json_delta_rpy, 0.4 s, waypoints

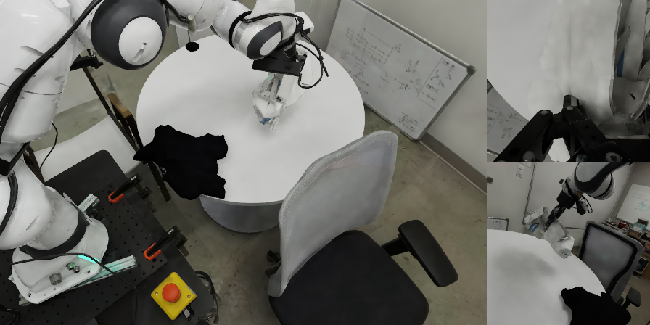R 779 66 222, 33 4 -94, -47 87 -12, 46. Camera 155 -453 937, 34 41 -85, 76 -65 0

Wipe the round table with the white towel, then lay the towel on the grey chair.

{"arm": {"position": {"x": 32.4, "y": 141.8, "z": 3.3}, "rotation": {"roll": 1.9, "pitch": -3.8, "yaw": -2.3}, "grip": 0.08}}
